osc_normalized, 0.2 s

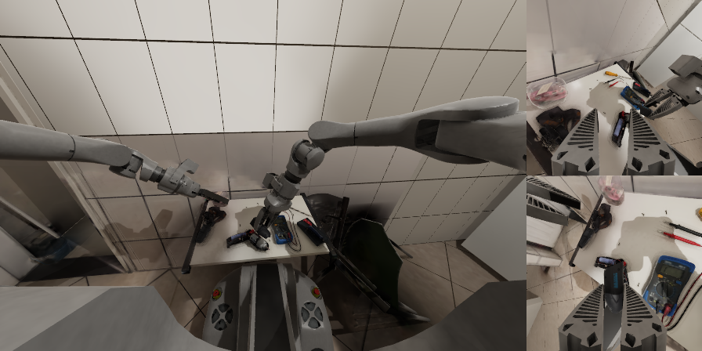R 208 24 112, -3 41 -91, 54 -76 -36, 42. L 303 196 167, 24 -72 -65, -64 -62 45, 71. Base. Camera -241 28 607, 86 -2 -50, -2 -100 1

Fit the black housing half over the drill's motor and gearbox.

[0.007, 0.026, -0.059, -0.175, -0.092, 0.098, 0.38, 0.072, 0.070, -0.031, 0.156, -0.131, -0.066, -0.20, 0.000, 0.000, 0.000]
